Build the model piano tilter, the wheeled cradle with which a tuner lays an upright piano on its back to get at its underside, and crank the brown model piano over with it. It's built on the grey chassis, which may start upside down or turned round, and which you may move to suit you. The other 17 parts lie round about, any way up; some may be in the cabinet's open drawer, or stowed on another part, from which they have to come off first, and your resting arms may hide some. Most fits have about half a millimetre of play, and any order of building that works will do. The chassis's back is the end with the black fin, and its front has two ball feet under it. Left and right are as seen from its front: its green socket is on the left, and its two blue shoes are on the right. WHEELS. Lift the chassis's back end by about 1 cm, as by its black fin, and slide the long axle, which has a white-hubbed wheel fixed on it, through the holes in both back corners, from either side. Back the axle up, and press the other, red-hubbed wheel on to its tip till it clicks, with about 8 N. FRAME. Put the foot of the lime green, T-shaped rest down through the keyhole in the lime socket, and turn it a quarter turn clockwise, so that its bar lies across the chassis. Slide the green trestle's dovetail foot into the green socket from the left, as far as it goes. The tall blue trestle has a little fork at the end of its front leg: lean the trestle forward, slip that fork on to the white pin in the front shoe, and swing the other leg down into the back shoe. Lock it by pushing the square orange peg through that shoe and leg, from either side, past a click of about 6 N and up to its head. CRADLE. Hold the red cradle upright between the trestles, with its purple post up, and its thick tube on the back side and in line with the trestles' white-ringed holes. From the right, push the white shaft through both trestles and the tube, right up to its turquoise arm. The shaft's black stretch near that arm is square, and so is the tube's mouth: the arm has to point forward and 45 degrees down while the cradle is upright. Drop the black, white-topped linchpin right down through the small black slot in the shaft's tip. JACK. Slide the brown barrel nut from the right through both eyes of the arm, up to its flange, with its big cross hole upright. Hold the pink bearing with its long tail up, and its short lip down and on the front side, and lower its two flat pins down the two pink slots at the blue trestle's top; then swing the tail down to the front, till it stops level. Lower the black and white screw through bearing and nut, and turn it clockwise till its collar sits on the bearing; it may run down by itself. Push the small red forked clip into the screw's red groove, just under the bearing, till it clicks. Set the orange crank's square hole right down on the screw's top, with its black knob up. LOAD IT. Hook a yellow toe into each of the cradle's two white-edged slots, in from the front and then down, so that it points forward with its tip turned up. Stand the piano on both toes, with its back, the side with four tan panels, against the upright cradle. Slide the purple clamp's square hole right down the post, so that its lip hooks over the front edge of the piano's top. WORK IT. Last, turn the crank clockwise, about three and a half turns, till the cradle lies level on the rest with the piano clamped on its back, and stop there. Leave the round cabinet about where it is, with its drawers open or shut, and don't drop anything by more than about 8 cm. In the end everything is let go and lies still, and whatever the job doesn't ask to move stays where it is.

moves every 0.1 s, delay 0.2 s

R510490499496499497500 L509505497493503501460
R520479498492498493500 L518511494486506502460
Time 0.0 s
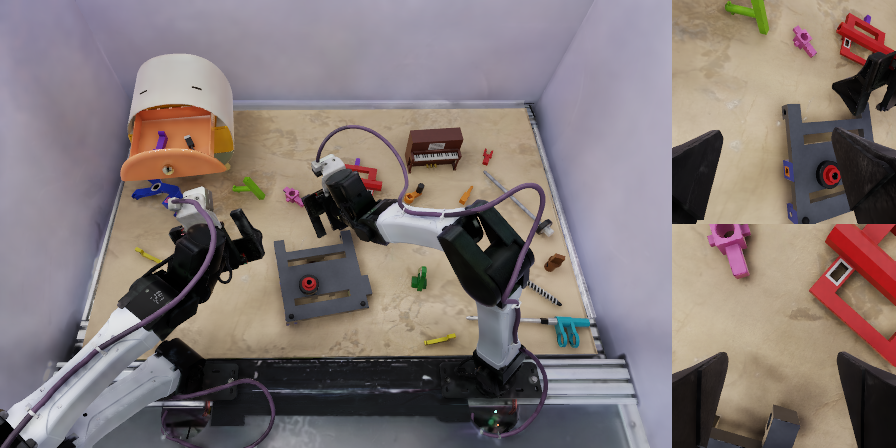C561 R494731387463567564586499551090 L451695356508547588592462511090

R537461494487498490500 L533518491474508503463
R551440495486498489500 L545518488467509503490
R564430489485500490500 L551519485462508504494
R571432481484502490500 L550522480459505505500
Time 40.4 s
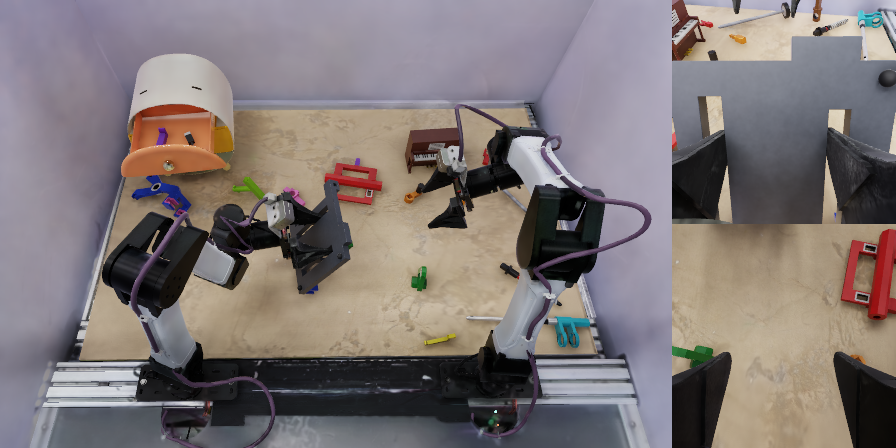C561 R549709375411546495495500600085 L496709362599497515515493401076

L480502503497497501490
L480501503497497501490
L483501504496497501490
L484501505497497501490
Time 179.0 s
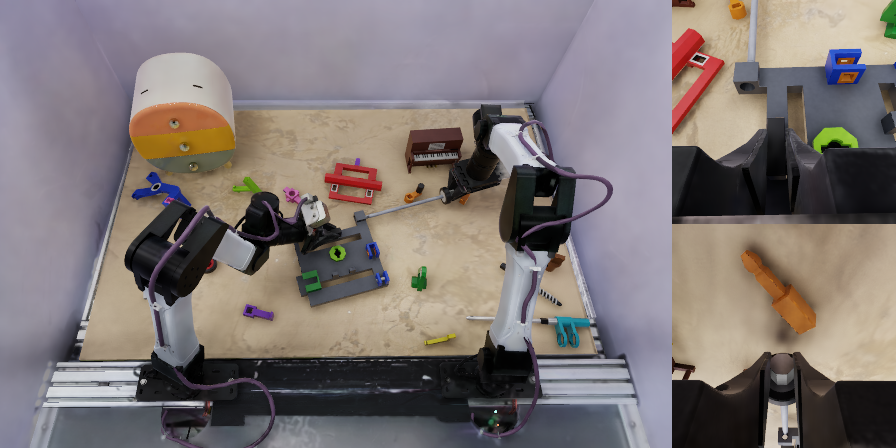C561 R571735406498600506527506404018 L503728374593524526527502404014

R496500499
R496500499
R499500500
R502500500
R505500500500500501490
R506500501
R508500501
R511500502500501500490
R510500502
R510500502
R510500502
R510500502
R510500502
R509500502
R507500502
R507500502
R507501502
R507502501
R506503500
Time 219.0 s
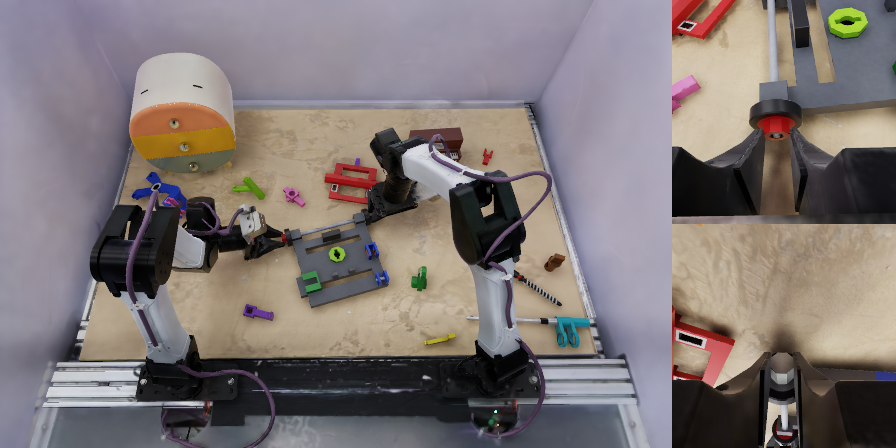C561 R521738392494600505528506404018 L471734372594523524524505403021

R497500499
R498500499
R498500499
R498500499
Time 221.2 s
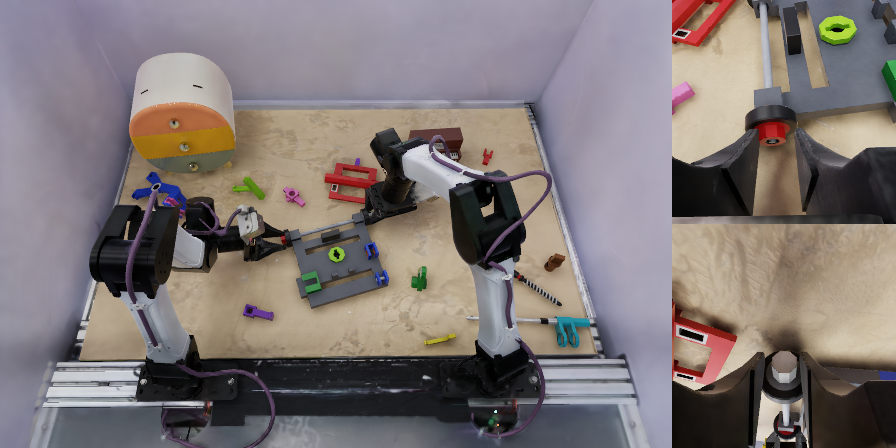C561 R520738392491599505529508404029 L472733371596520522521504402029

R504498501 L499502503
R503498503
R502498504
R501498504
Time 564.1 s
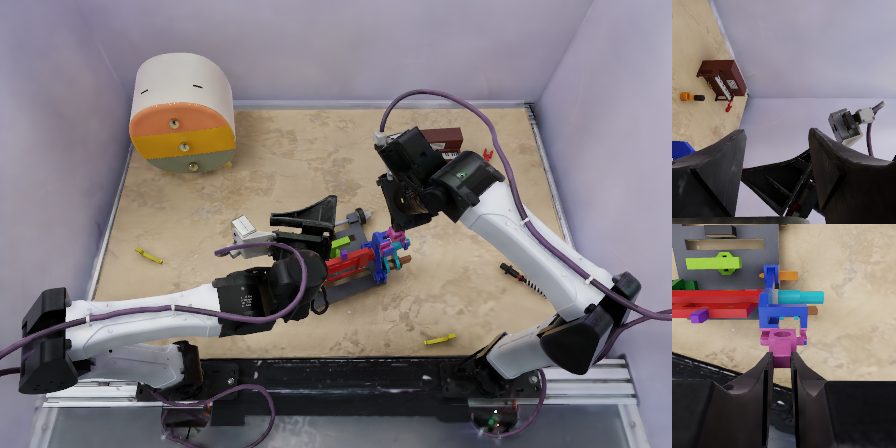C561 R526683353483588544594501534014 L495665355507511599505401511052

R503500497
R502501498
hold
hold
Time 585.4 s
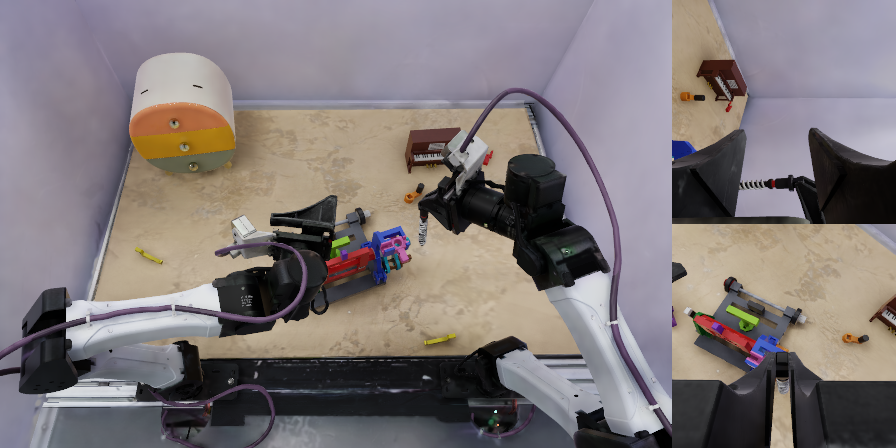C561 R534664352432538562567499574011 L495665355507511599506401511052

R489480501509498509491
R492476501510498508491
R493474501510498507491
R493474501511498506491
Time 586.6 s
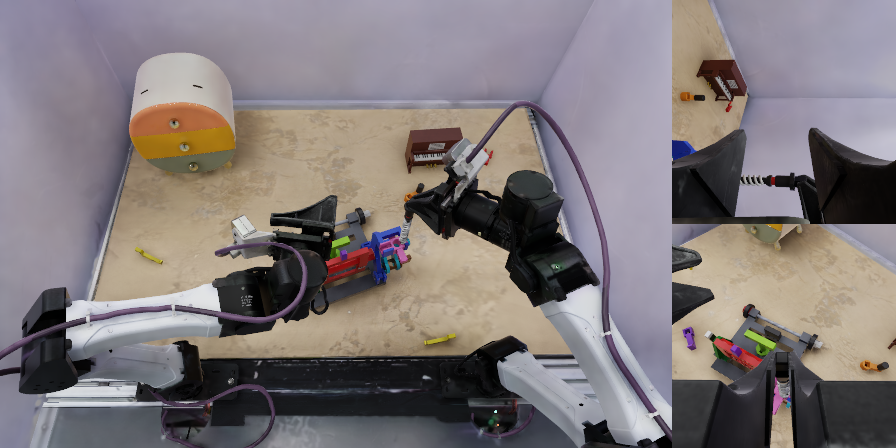C561 R529661351426524562565502576011 L495665355507511599506401511052

R501506499497500498490
R501507499497500498490
R501507499497500498490
R501506499497500498490
R501505500
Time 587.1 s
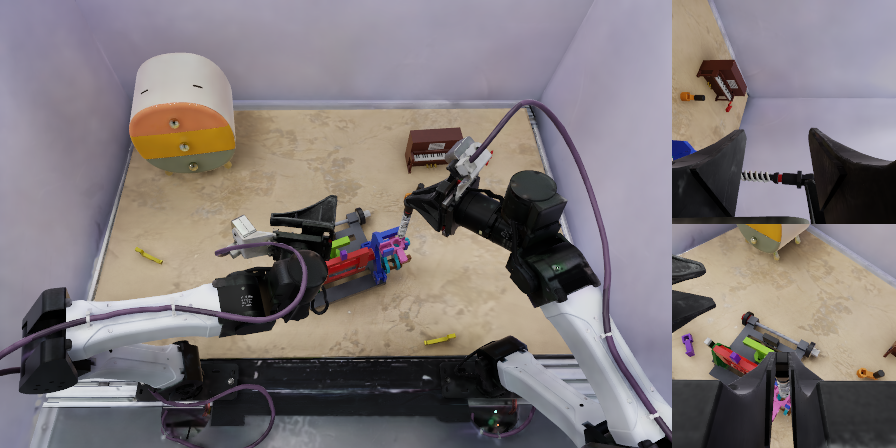C561 R529659351425522563565501576011 L495665355507511599506401511052

R500503500
hold
R500498500
R500496500
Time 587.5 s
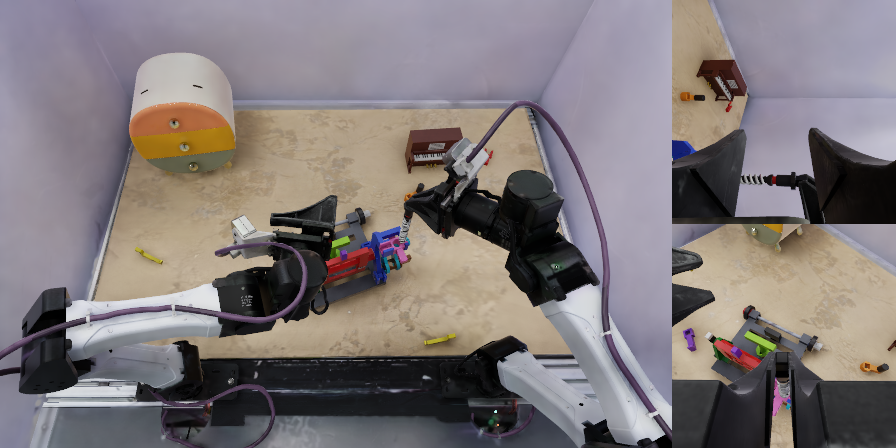C561 R529661351426525562565503576011 L495665355507511599506401511052

R500495500
R500496501
R500497501
hold
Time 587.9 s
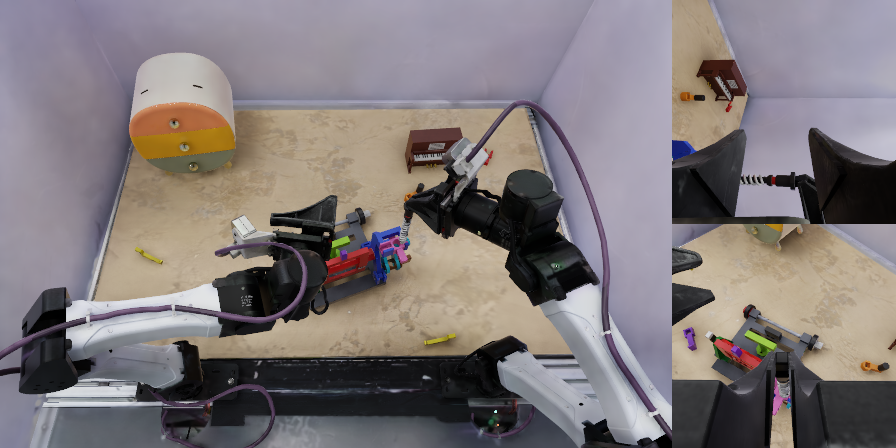C561 R529661351426525562565503576011 L495665355507511599506401511052

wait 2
R499502500502501500490
R497505500
R497505500503501501490
R499508501503502501490
R500511502503503501490
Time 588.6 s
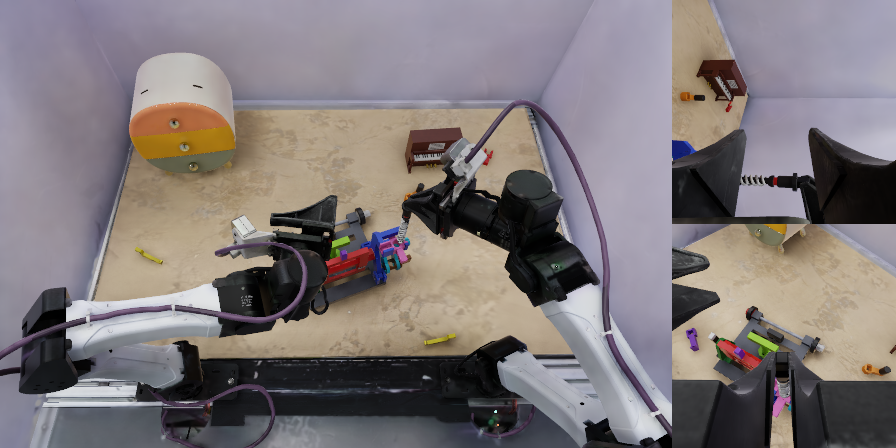C561 R528660350425524561563502577011 L495665355507511599506401511052

R501509502502503501490
R501507502
R502504503
R502505503
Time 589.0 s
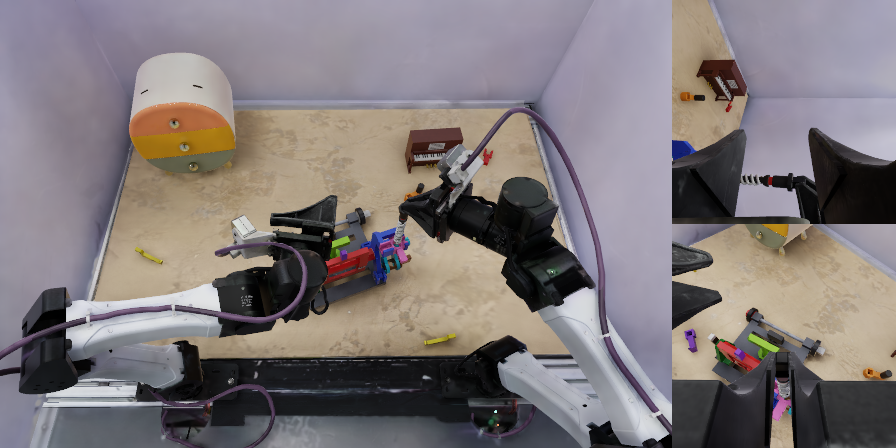C561 R527662350424522561563501578011 L495665355507511599506401511052

R502506502
R502506502
R502505501
R501503501
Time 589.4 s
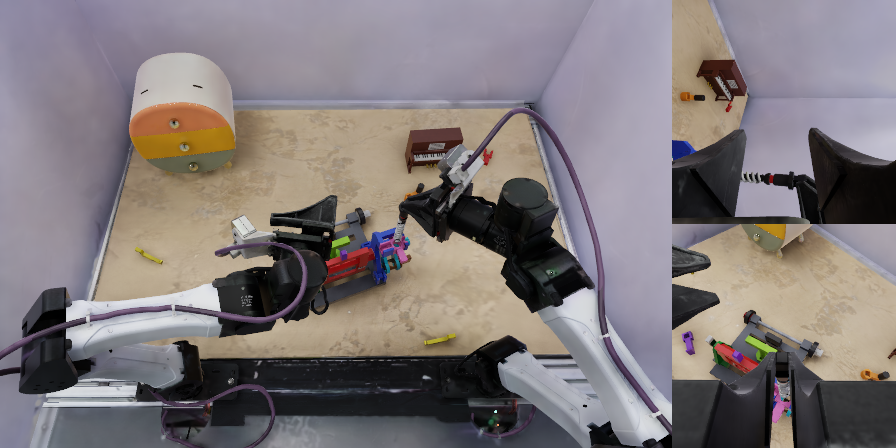C561 R527662350425522562564500577011 L495665355507511599506401511052

hold
hold
hold
hold
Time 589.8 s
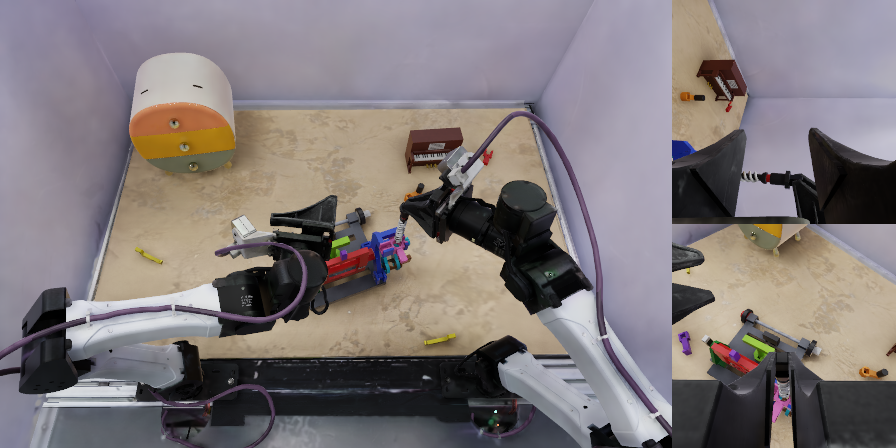C561 R527663351426522564565500576011 L495665355507511599506401511052

R500503500
R500506500
R500507500
R500507500
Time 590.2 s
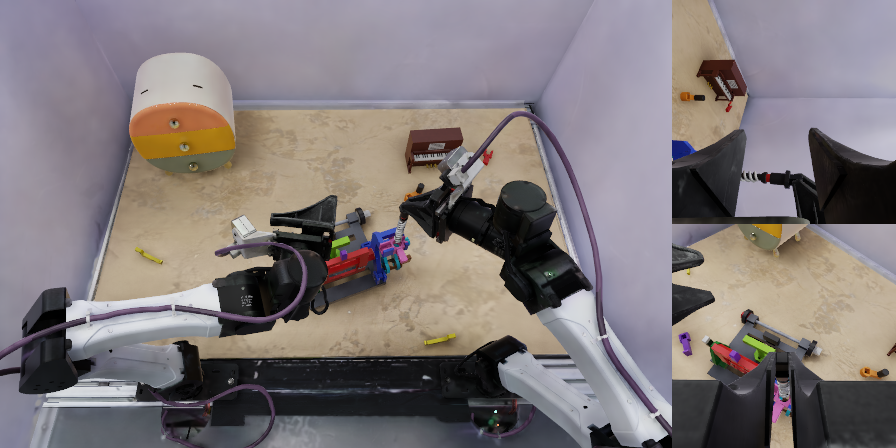C561 R527663351426522564565500576011 L495665355507511599506401511052

R500506500
R500504500
R500505500
R500506500
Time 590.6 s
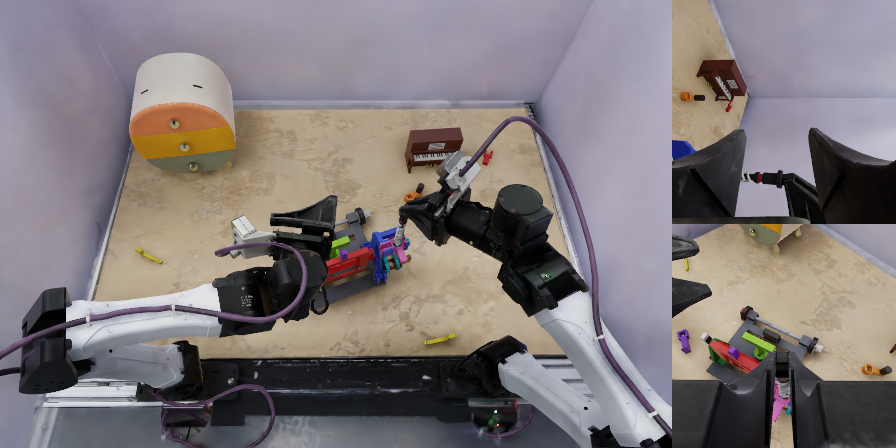C561 R527666351426522563565501576011 L495665355507511599506401511052

R500505500
R500506500
R500505501500499500490
R500505500
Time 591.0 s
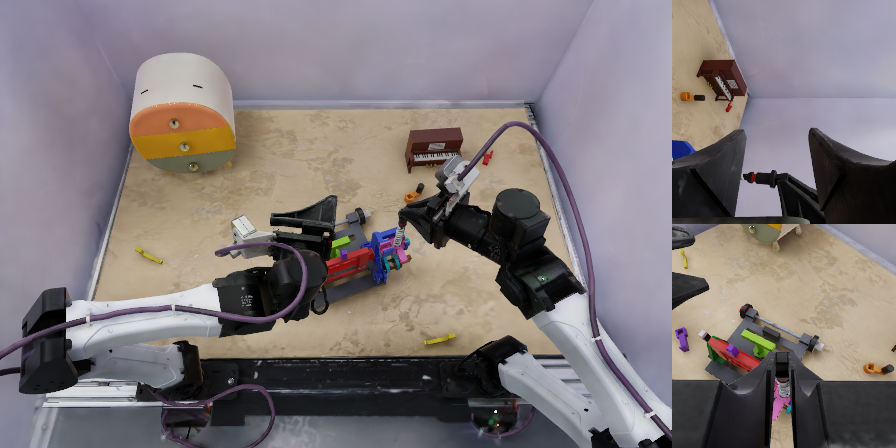C561 R527668351426522563565501576011 L495665355507511599506401511052

R500503500
hold
hold
hold
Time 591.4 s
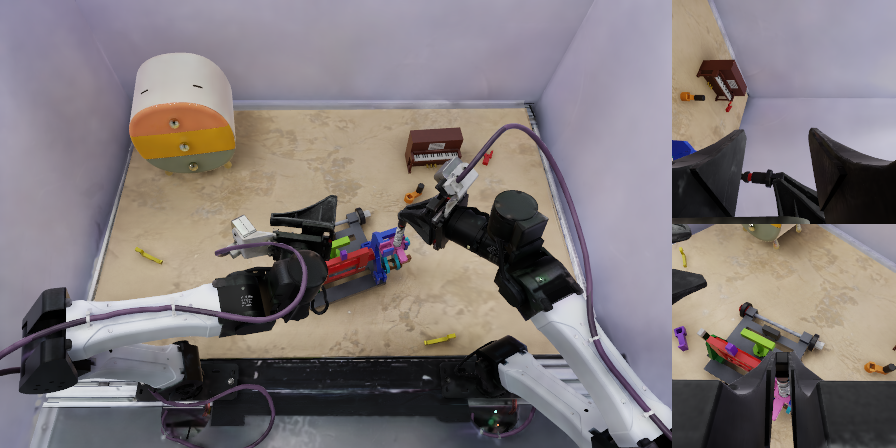C561 R527669351426522563565501576011 L495665355507511599506401511052

R501506500
R500511500
R500519500
R501524501
R501525501
R501522501
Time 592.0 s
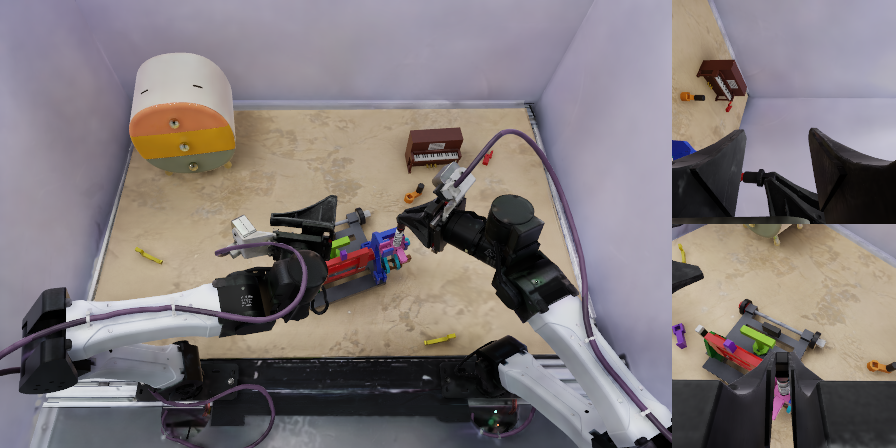C561 R527674351426523563565501576011 L495665355507511599506401511052

R500517501501500500490
R500513501
R501510501
R501509501
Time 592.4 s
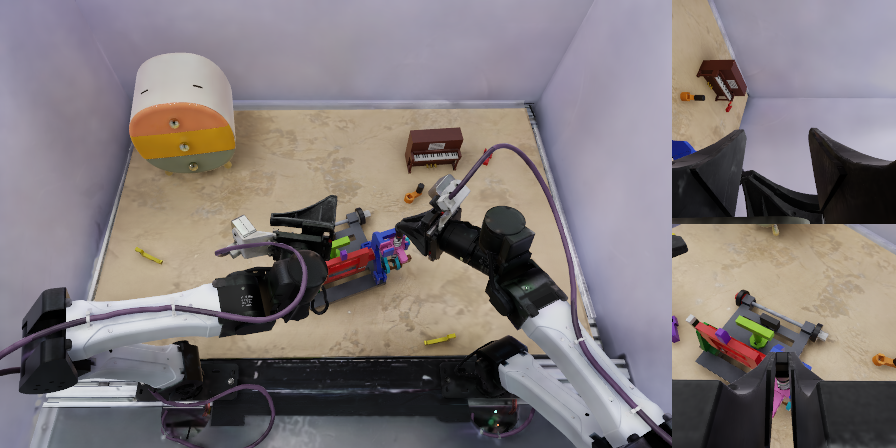C561 R527681351426523563565501576011 L495665355507511599506401511052

R501508501
R501505501
R501505501
R501505501
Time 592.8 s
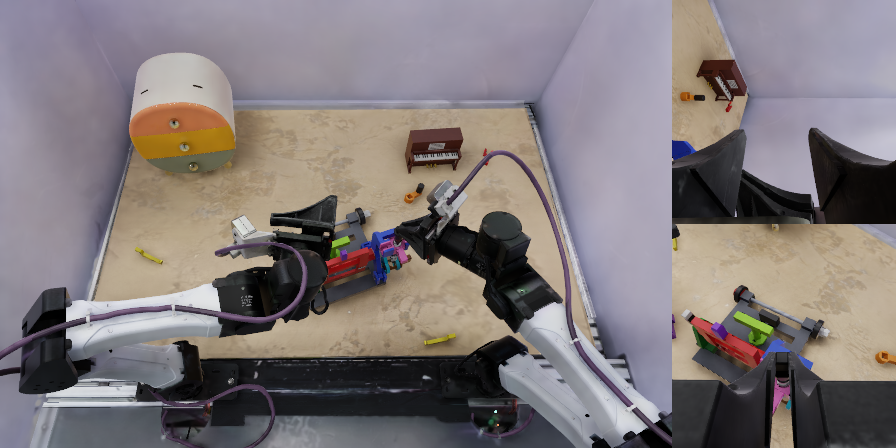C561 R527685351426523563565501576011 L495665355507511599506401511052

R501505501
R501503501
hold
hold
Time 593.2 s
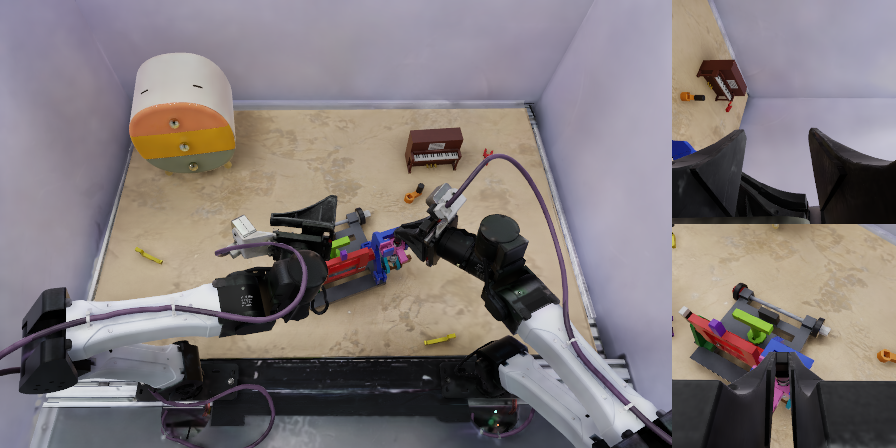C561 R527687351426523563565501576011 L495665355507511599506401511052

hold
R500502500
R499505499501500499490
R498507498
R499508499
R500508500
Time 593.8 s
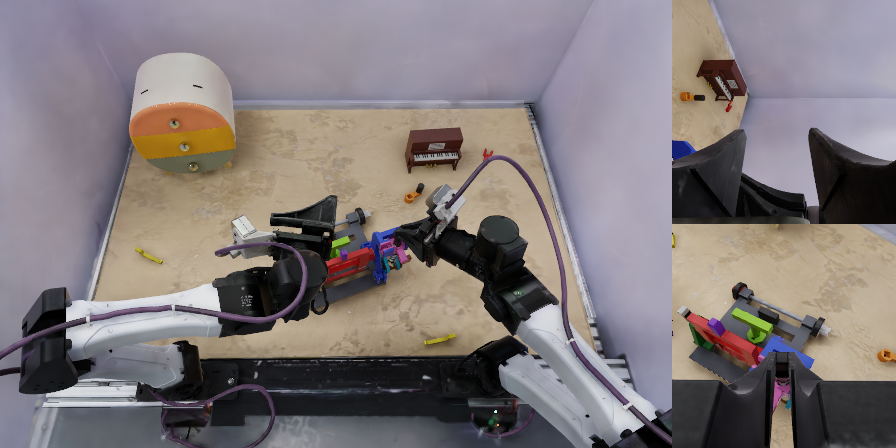C561 R527688351426523563565501576011 L495665355507511599506401511052

R499508500
R499509500
R500509500
R500509500
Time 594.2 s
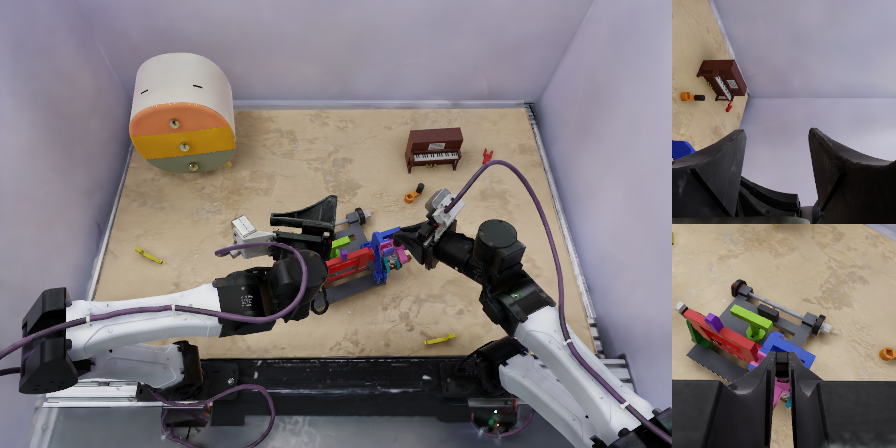C561 R528690351426522563565501576011 L495665355507511599506401511052

R500509500
R500510501
R500509501
R500507501
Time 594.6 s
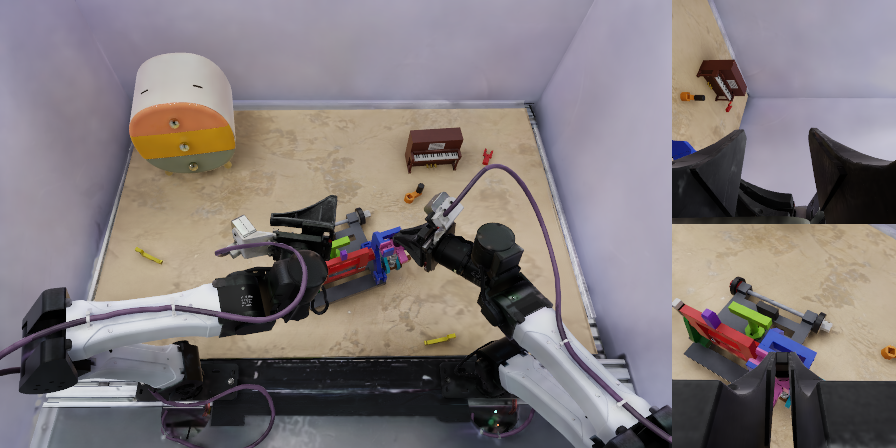C561 R528692351426522563565501576011 L495665355507511599506401511052

R500504501
R500503501
R500503501
R500503501
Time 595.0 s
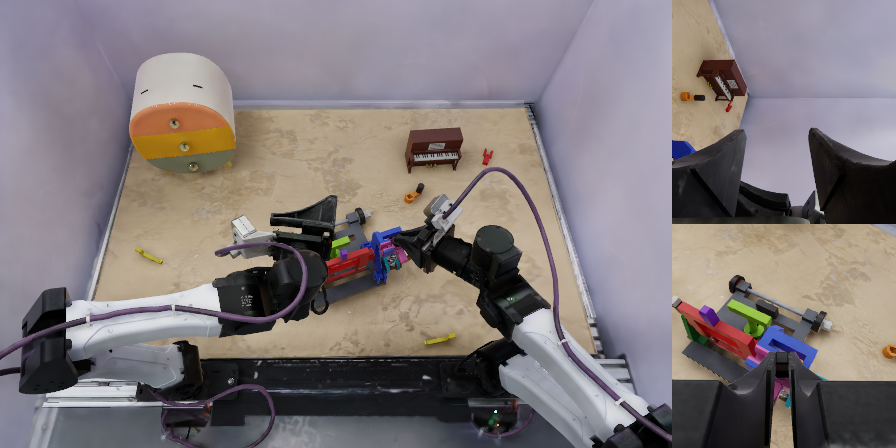C561 R528694351426522564565500576011 L495665355507511599506401511052

R500503501
R500503501
R500503500
hold
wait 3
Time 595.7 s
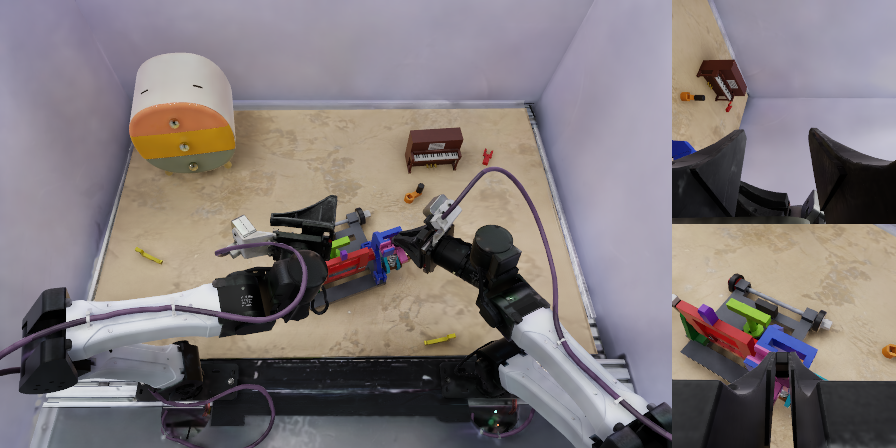C561 R528694351426522563565500576011 L495665355507511599506401511052

R500500500500500500514
R500500500499500500512
R500500500499500500511
hold
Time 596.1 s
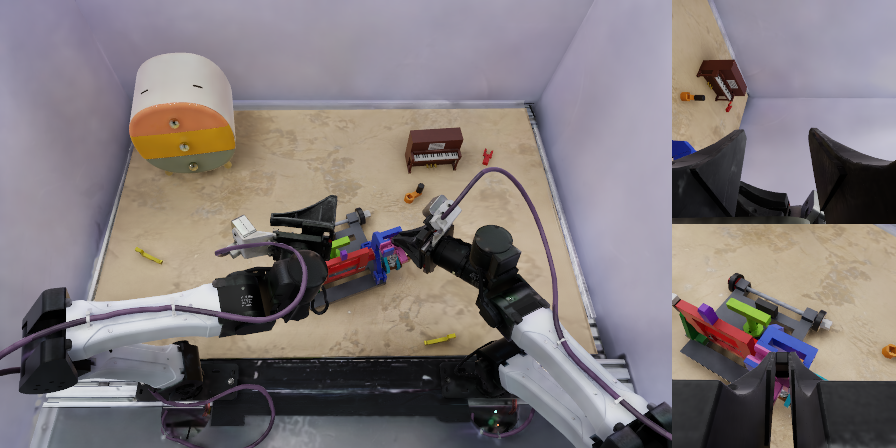C561 R527694351426522563565499576016 L495665355507511599506401511052

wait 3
R505496496
R509494492
R517484485
R523473480
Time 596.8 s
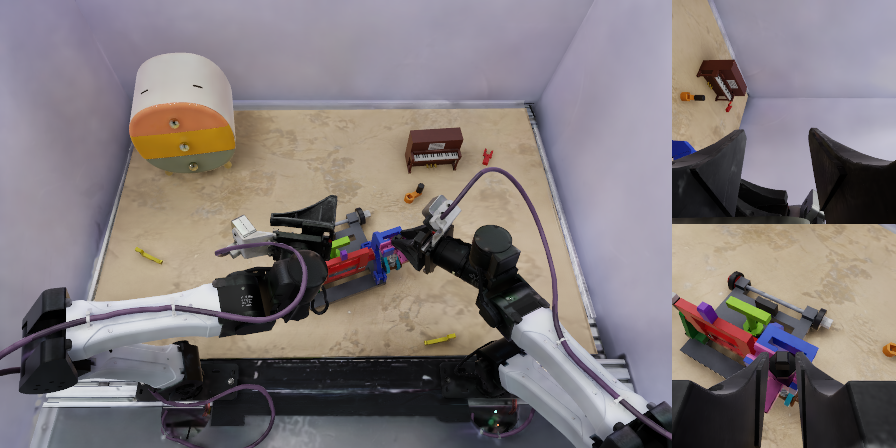C561 R528695350426523563565500576022 L495665355507511599506401511052

R520453487501499496500
R513438495500498492500
R506450514499495478523
R505478531495494465523
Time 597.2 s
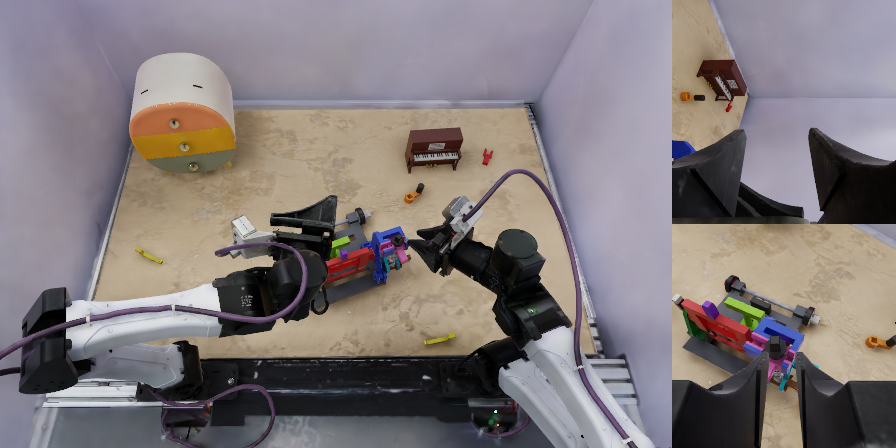C561 R535680347428520567567496574022 L495665355507511599506401511052

R508509541493492455518
R512522543493490450500
R515526539495486450500
R516524535497482451500
